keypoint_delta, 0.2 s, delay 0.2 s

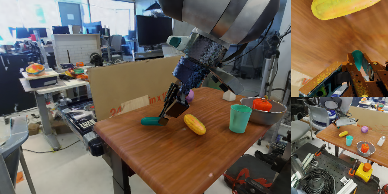R 45 210 399, -44 90 5, -5 3 -100, 19. Camera 253, 0 35 94, 100 1 0

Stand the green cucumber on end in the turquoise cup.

R508485490501503473503500512
